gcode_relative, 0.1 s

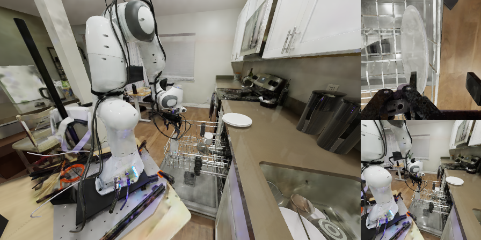R 368 166 -75, -10 14 -99, -62 77 17, 60. Camera -41 -497 405, 54 72 -45, 80 -60 0

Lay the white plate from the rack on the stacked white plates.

G91 G1 X0.8 Y-0.1 Z-10.3 A-0.1 B-0.2 C0.1 S34.7
